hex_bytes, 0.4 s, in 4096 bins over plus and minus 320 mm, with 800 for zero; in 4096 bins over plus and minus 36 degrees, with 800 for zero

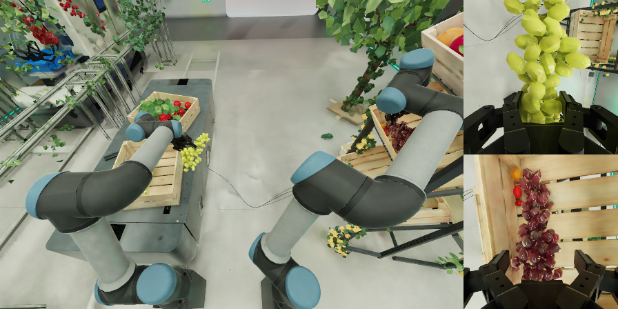R 709 489 577, 52 85 1, 83 -51 -23, 83. L -232 699 635, 78 59 -21, 59 -80 -8, 45. Camera 978, -2 76 65, 100 3 0

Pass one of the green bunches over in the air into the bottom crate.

8008008008008008000527D29DD9CF6CE6308DDEED
